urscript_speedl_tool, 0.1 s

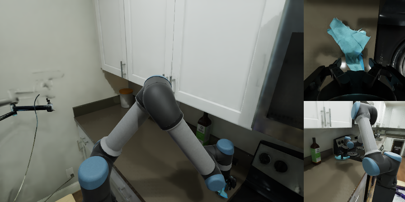R 379 796 694, 12 98 12, 70 0 -72, 85. Camera 828, 0 40 92, 100 0 0

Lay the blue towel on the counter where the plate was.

speedl(in_tool([-0.012, 0.000, -0.136, 0.00, 0.03, 0.02]), a=5)
rq_move(0)
